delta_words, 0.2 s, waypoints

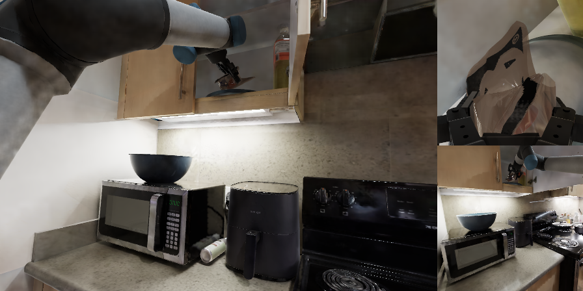R 44 -363 852, 55 41 73, 49 55 -68, 58. Camera 376, 0 -9 100, 100 -4 0

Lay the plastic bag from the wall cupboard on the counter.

R left 1 near 2 tipaway 0 close 9
